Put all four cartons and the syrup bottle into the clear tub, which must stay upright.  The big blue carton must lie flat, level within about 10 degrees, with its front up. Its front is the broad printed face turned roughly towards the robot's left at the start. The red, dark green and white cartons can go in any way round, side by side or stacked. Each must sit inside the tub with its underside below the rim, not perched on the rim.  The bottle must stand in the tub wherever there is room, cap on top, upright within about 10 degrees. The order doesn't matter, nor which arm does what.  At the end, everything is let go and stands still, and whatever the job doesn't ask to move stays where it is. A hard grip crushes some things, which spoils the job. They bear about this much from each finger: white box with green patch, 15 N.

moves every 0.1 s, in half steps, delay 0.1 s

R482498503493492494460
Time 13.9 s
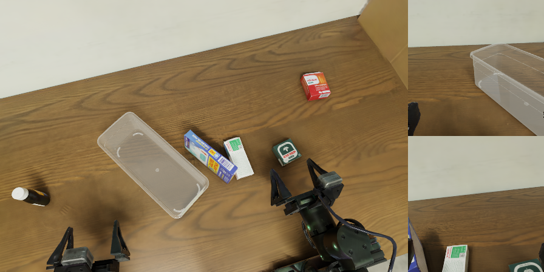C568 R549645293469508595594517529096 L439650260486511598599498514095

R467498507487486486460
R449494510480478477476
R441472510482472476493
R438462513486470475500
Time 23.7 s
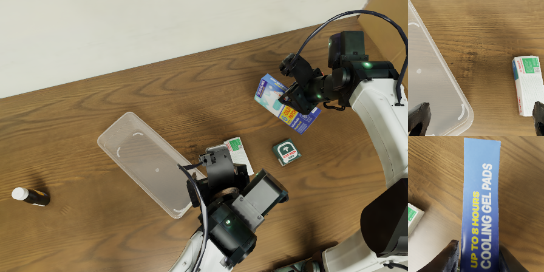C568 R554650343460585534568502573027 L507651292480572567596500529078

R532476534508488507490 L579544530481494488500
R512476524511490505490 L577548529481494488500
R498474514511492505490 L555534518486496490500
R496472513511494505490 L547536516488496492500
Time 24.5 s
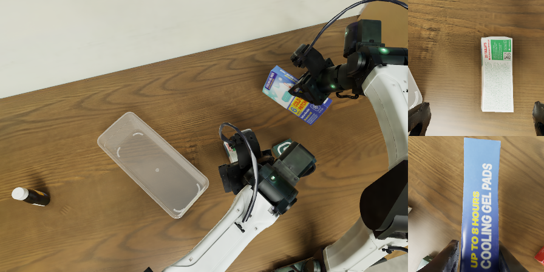C568 R558648347458584535565501576027 L522662299481583553594500533078

R503496503 L523520507495498496500
L522522509494498498500
L519526506494498500500
L517526505494498500500
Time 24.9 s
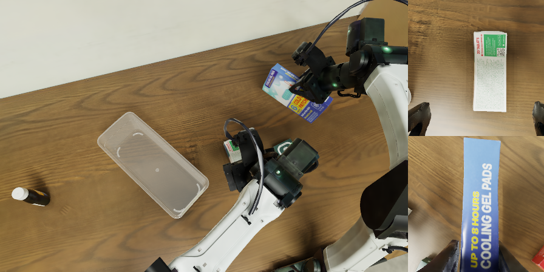C568 R558647348456583535564501577027 L525665300482585550594500534078

L517524505494498500500
L517522505
L517522505494500498500
L512518501
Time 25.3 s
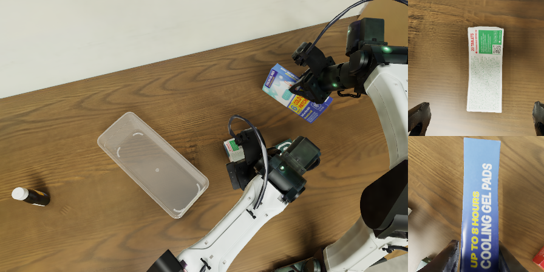C568 R558648348456583535564501577027 L527667301482586547594500535078

L508514500
L506510502
L504510501
L504510501
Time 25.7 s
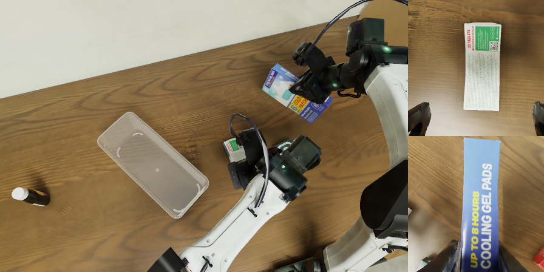C568 R558648348456583535564501577027 L528668301483587546594500535078

L504512501
L502510501
L502506501
hold
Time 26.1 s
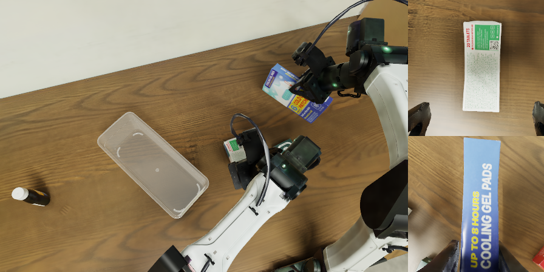C568 R558648348456583535564501577027 L528669301482587545594501535078

hold
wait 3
L494522505499500502500
L490546512499502504500
L486568521498504506500
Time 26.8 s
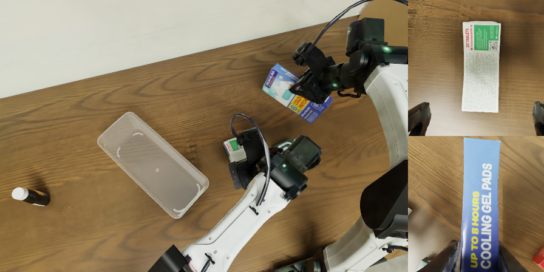C568 R558648348456583535564501577027 L529670302484587547594498535078

L477584522493506508500
L475568515493506508500
L470556518494504507500
L473546521496502505500
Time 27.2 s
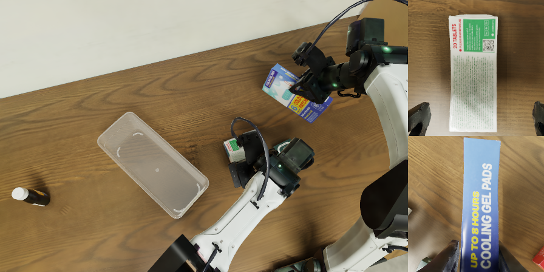C568 R558648348456583535564501577027 L529680305484587547594500533078

L475546522496502505500
L472548517494502505500
L475542515494502505500
L477534514
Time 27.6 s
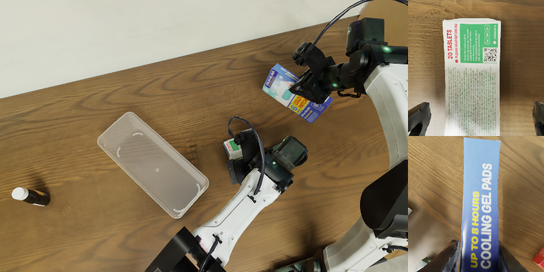C568 R558648348456583535564501577027 L528684307484587547594500533078

L481532515497502503500
L484526518
L484522520
L482522520500502500500
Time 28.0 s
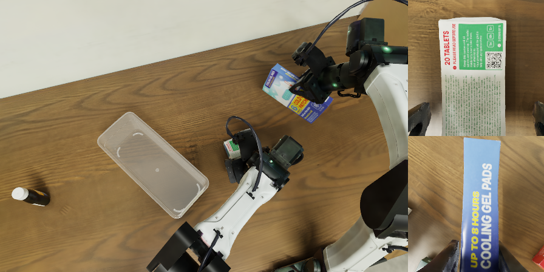C568 R558648348456583535564501577027 L527688309483587546595501532078

L486516519
L484512512
L482512505
L482512505
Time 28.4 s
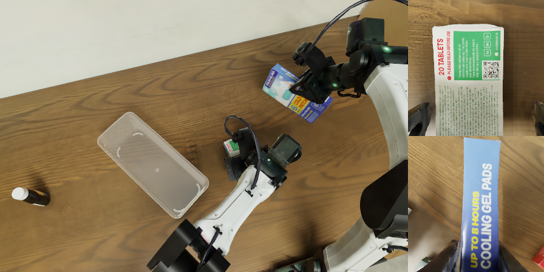C568 R558648348456583535564501577027 L527688310484587548595500532078

L482512505
L482512505
L482512503
L489506501
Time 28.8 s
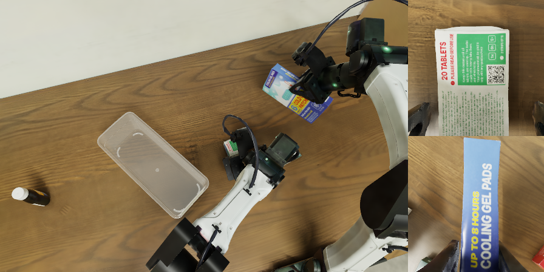C568 R558648348456583535564501577027 L526689311484587547595500532078

hold
hold
L502496501
L502496501
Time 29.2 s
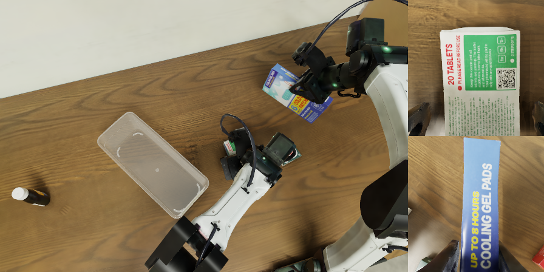C568 R558648348456583535564501577027 L525690311483587546595501532078

L502496501
L502496501
hold
L502496501
L502496501
L502496501
L502496501500498500495
L502496501500500500495
L502496501501500498495
L502496501501500498495
L502496501500500500495
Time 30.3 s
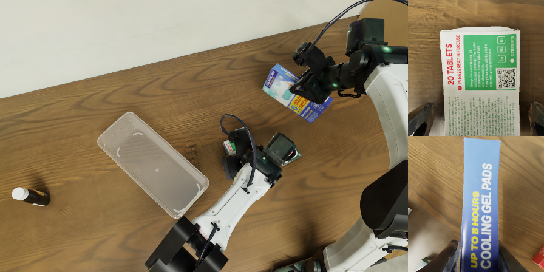C568 R558648348456583535564501577027 L525690311484587546595501532070

L502496501500498500495
L502496501501500498495
L503496503502500499495
L501498502501500498495
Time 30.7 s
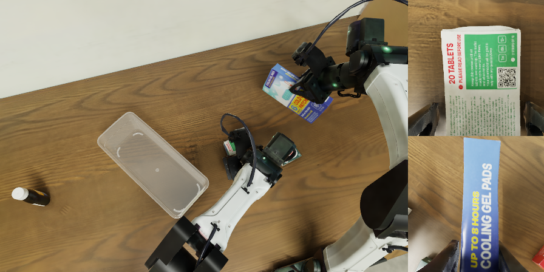C568 R558648348456583535564501577027 L525690311483587546595502532062

L501498502501500498495
L501498502502500499495
L501498502502500501495
L500498500500500500495
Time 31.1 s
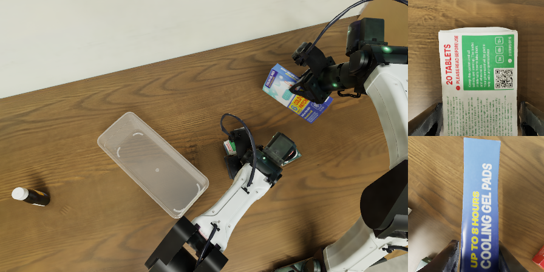C568 R558648348456583535564501577027 L525690311484587546595501531056

L498500499499500502495
L498500499499500502495
L498498499500500500495
hold
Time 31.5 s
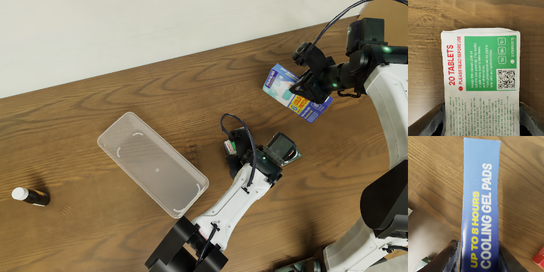C568 R558648348456583535564501577027 L525690311484587546595501531050

hold
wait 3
L497466503502498499500
L496434507506498495500
L498402514509496492500
